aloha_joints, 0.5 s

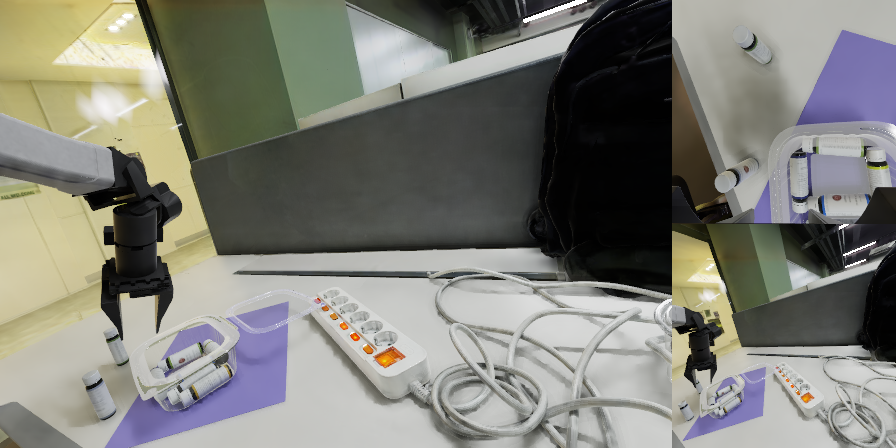R joints 27 129 109 -62 -25 -33, 365 242 117, -8 44 -90, 87 -41 -28, 46. Camera 148 -328 329, 81 54 -23, 50 -84 -22
[0.469, 2.256, 1.906, -1.080, -0.440, -0.579, 0.62]

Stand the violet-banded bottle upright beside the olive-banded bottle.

[0.446, 2.419, 2.086, -1.247, -0.447, -0.699, 0.61]
